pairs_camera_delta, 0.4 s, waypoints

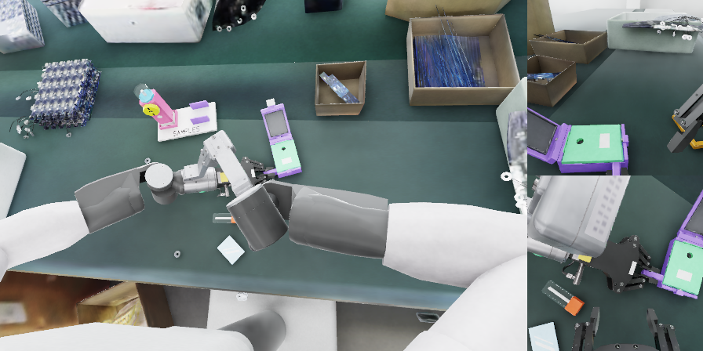R -17 40 690, -2 -5 100, 86 -51 -1, 57. L 15 -7 779, 95 -10 29, 20 91 -37, 10. Camera 737, -18 -33 -92

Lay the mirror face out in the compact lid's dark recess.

R: position x=-66 y=+129 z=+8 rotation rx=-13.9 ry=+2.1 rz=-15.3 grip=+1 | L: position x=+0 y=+0 z=+0 grip=-10
